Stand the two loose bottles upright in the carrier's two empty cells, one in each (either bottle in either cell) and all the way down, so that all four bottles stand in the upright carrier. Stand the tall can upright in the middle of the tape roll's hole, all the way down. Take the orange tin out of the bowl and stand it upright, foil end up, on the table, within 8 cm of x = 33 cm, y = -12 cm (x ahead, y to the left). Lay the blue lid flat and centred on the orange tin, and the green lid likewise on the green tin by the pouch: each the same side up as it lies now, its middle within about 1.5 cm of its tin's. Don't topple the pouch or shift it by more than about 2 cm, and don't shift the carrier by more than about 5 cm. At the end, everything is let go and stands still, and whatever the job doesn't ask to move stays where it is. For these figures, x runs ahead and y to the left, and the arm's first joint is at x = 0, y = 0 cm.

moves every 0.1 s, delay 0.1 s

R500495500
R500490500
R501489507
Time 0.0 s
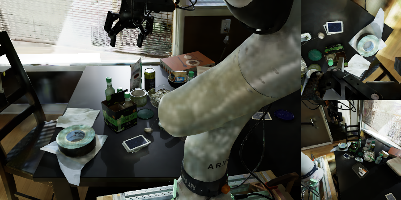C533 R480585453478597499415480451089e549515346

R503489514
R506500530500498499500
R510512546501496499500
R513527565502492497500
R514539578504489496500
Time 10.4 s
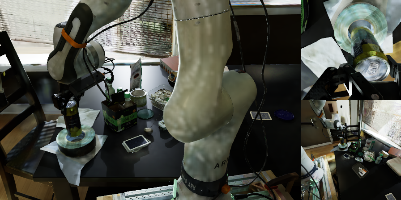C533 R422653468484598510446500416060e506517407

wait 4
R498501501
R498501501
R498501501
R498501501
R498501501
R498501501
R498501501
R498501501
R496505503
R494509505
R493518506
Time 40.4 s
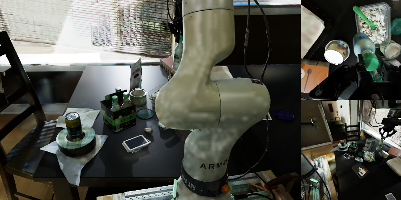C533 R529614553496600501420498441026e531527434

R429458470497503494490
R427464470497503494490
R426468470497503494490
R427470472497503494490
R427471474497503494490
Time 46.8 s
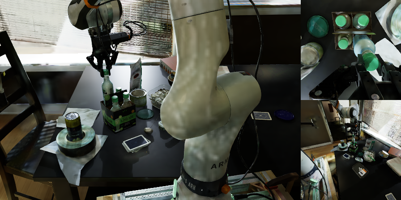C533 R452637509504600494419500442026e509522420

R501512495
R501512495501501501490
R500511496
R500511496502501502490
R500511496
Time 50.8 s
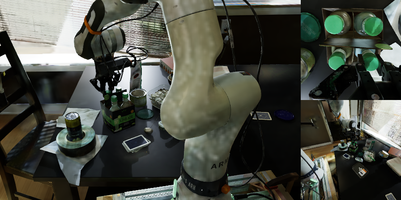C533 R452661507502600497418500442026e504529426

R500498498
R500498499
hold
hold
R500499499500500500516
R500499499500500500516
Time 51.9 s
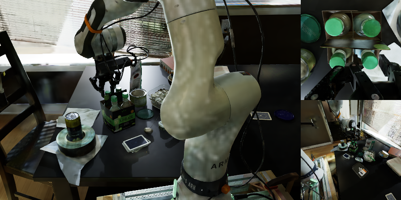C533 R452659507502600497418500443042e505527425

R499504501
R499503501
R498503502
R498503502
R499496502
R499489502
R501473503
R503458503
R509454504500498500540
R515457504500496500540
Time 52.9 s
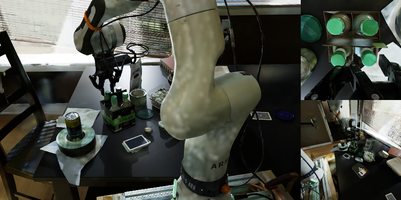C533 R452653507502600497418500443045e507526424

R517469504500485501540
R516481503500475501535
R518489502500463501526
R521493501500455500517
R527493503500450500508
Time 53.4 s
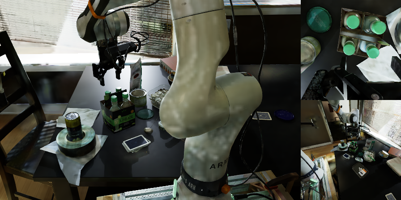C533 R457646509501600497438498422089e511522421

R533492505501448500500
R536491506502447500500
R538491506502446500500
R537491506502446500500
R535491506503446501500
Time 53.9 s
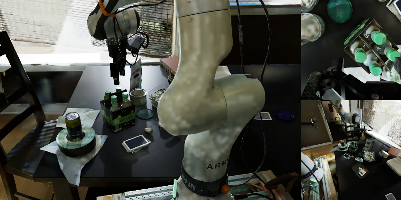C533 R467646512501600496490497401088e516521422

R534492506503446501500
R533493506503446501500
R530496506503447501500
R526498506504448501500
R521500505504453501500
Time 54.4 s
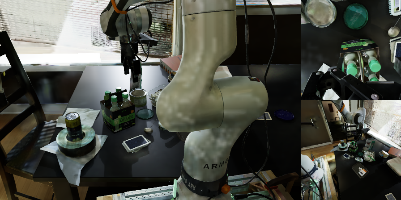C533 R480645515500600497557497418088e521520422

R517501504504458500500
R517505504503468500500
R517510505503476500500
R516528506503484500500
R514545507503490500500
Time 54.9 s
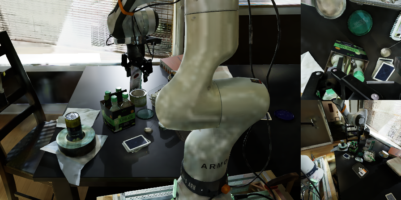C533 R485647515500600498582499443088e524520423

R509560506503493500500
R505568506502495500500
R503567507502496499500
R502563508502497499500
R502558510503497499500
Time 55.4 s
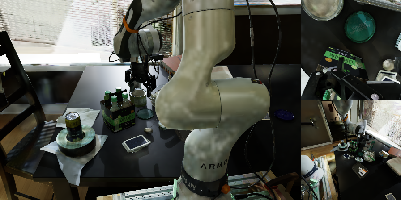C533 R487668514499600498585499447088e524527432

R501555512503498499500
R500549513503498499500
R499546513503498498500
R499536513503498498500
R499527512504499498500
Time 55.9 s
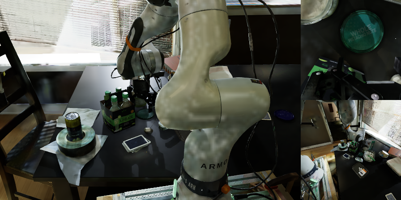C533 R488688513499600497585499448088e522537442

R499516512504499498500
R500508512504498498500
R500503512503498498500
R501501511503498498500
R501501510503498498500
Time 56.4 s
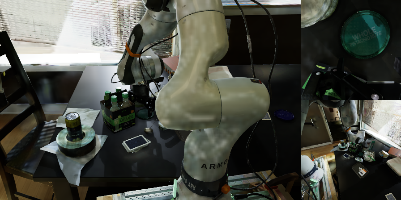C533 R488691514499600498585500447088e521541444

R502502509503498498500
R501502508503499498500
R500503506
R500502503
hold
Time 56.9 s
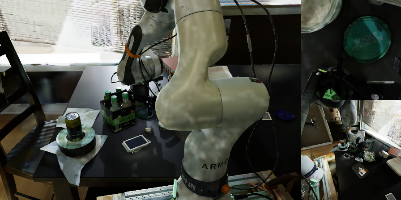C533 R488692516501600500586499449088e520541444

hold
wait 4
R499504499
R499509499
R498514500
R498518501
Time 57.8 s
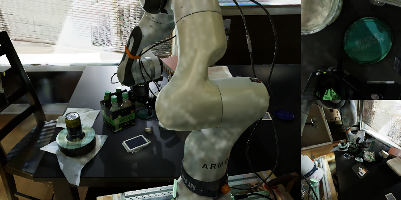C533 R488693516501600501586500449088e519542445

R499515504
R501512507
R503507508
R504504508
R503503505
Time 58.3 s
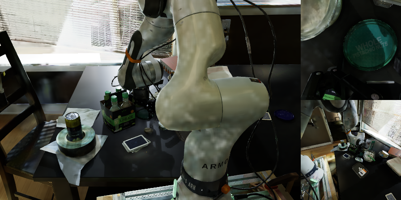C533 R488697518501600501585500448088e519545447

R502502503
R501502501
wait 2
R500502501
R500503501
R500502500499499501480
R501502500499499501480
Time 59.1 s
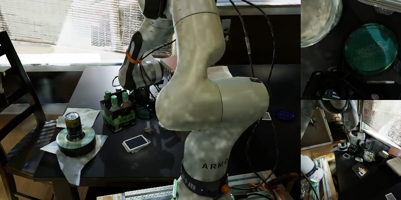C533 R489698519501600501585500448087e519546447

R500502499499499501483
R500502498499499501485
R500502498499499501485
R500502498499499501485
R500502498
R499502498
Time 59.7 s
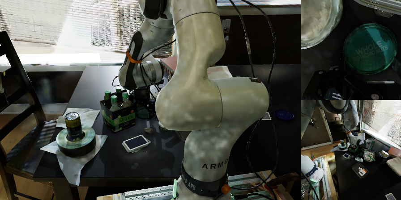C533 R489698519501600501586500449084e519546448

R499502498
R499502498
R499502498
R499502498
R499502498
R499502498
R499502498
R499502498
R499502498
R499502498
R499497496
R498492495
R497482493
R496472491
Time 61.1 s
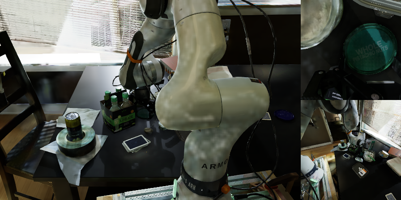C533 R489697519500600501586501449084e520545447

R495455491
R496440491
R494432495
R492430498
R492442502500500499490
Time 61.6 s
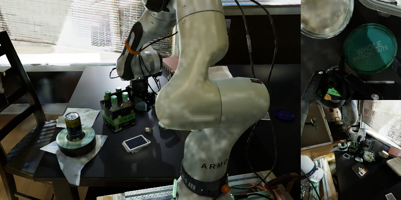C533 R486683521500600501587501450084e521540444

R492455506500498499490
R494470515503491498490
R495480524506484497490
R497489528509481495490
R498495531510479495490
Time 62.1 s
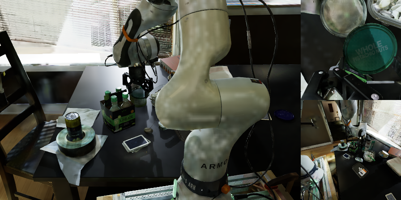C533 R484673527501600505591501459083e522535440

R498503532508483496490
R498509532506486497490
R498513531504489498490
R497515531503490499490
R496514527502493500490
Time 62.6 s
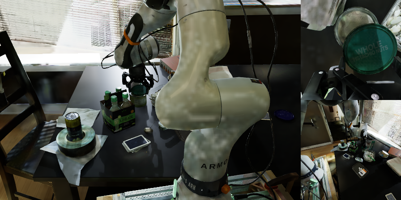C533 R484675536503599512598500478083e521540444

R495512523502495500490
R494509518502498500490
R492506514
R492501510
R493498507
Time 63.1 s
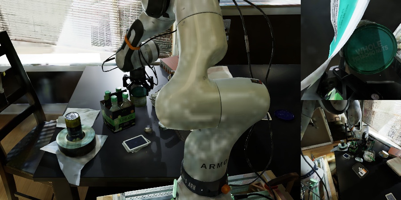C533 R484681542502599513598500482083e521546448

R494499504
R495499503
R495499502
R497498501
R499497501
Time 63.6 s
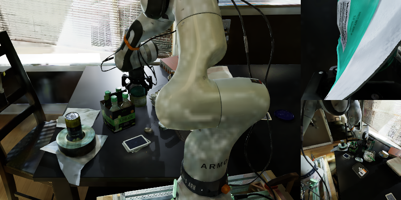C533 R482681543502599513599501483083e520547449

R501497501
R503497501
R503497500
R502498500
R501498499
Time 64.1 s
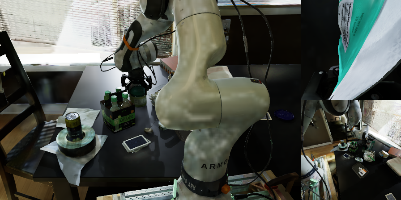C533 R482681544502599514599500483083e520548449

R500498499
R500498498
R500498498
R501498498
R501498499
R501498499
R501498498
R501499498
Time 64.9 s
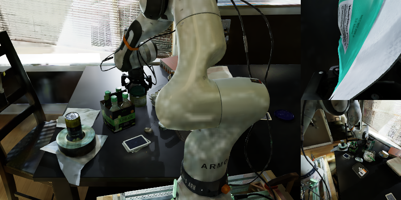C533 R482680544502599514598500483083e520547448

R501499498
R501500497
R501500497
R501500497
R501500498
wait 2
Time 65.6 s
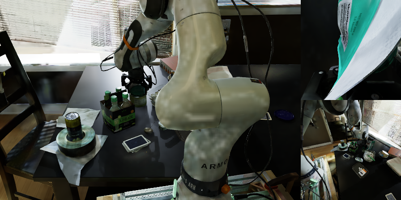C533 R482680544502599514598500483083e520547448

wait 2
R500501500
R500502500
R500502500500500500514
R500501501500500500505
R499501501500500500505
hold
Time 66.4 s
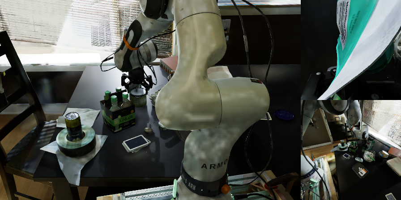C533 R483680543503599514598500483088e520547448

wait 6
R499496498
R498491495
R501482491
R504475487499502500500
R516465482497507500500
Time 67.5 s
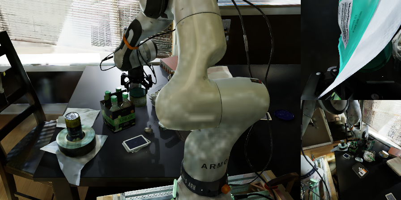C533 R482679543503599514599500483088e520545447

R527458479496511501500
R534457480495513502500
R537460483495513503500
R530469486495519504500
R522478488496525505500
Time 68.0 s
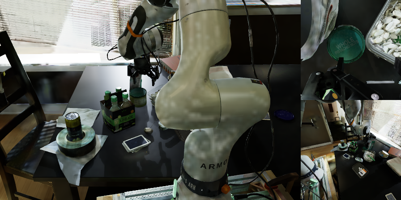C533 R493665541505599511596498470088e524537441

R519484492496535505500
R520486496496542505500
R525485502496547505500
R527484509497550505500
R527483515497551505500
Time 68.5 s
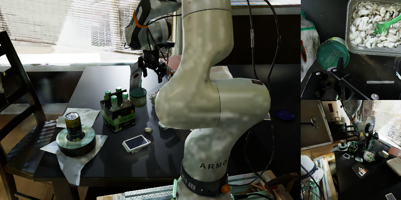C533 R504659540505600505567500426088e526533439

R525485518497551505500
R523487520497551505500
R522491523498551506500
R520496527499551506500
R519500529501551507500
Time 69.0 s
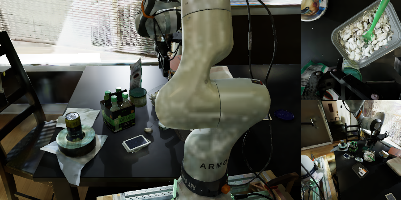C533 R515653545503600501514501401088e528533439

R517503532502551507500
R517505533503551507500
R516506535503551507500
R516506537504551507500
R516508540505551507500
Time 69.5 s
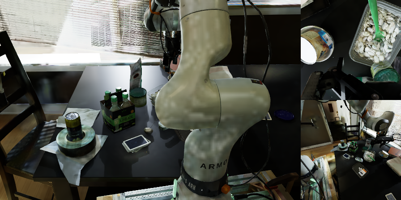C533 R524651554498600504451503413088e528536442

R516509542505551507500
R513511539505547506500
R511512537505544505500
R507512532505536504500
R504512528504531504500
